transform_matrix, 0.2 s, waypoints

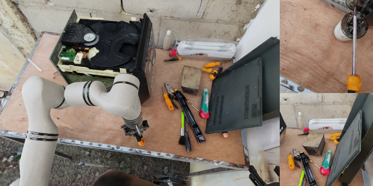R 236 -326 260, 79 22 -58, 27 -96 -1, 63. L 277 51 116, 1 -7 -100, 59 -81 6, 24. Camera 113 -7 774, 44 13 -89, 29 -96 0
right matrix: 0.559 0.265 0.785 0.236 0.145 -0.964 0.222 -0.326 0.816 -0.011 -0.578 0.260; gripper: 0.063
left matrix: 0.811 0.585 0.009 0.277 0.584 -0.809 -0.069 0.051 -0.033 0.061 -0.998 0.116; gripper: 0.024

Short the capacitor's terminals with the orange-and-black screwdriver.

left matrix: 0.809 0.588 0.013 0.279 0.587 -0.806 -0.074 0.051 -0.033 0.068 -0.997 0.104; gripper: 0.000
